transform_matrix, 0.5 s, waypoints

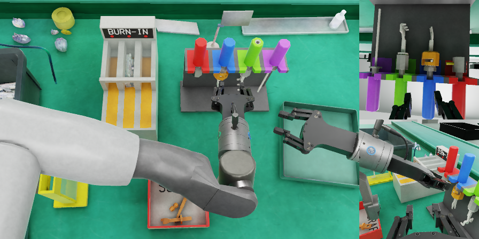R 382 -206 251, 39 91 -12, 92 -38 9, 30. L 480 -115 224, 88 -14 -46, 9 99 -12, 36. Camera 155 24 838, 38 -3 -93, -2 -100 2
right matrix: -0.034 0.919 0.393 0.382 0.143 -0.384 0.912 -0.206 0.989 0.088 -0.118 0.251; gripper: 0.030
left matrix: -0.475 0.091 0.875 0.480 -0.064 0.988 -0.138 -0.115 -0.878 -0.121 -0.464 0.224; gripper: 0.036

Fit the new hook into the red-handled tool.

right matrix: -0.035 0.919 0.393 0.382 0.143 -0.385 0.912 -0.205 0.989 0.088 -0.118 0.251
left matrix: -0.529 -0.465 0.710 0.433 -0.502 0.846 0.181 0.026 -0.684 -0.261 -0.681 0.224
